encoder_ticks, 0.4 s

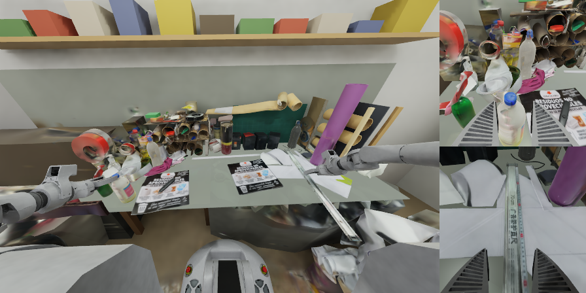R joints 21 -72 -128 -66 102 -20 6, 492 -582 65, 59 -4 -80, -7 -100 0, 78. L joints 104 30 -56 -123 -36 54 -26, 313 582 217, 86 6 -51, 7 -100 0, 59. Base. Camera -122 25 651, 86 1 -51, 0 -100 -2
2289,1232,587,1292,3207,1825,2112,78,3231,2394,1411,644,1634,2658,1752,59,0,0,2048

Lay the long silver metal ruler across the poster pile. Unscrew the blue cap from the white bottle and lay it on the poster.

2234,1289,595,1381,3231,1847,2154,80,3206,2411,1442,681,1645,2643,1758,60,0,0,2048
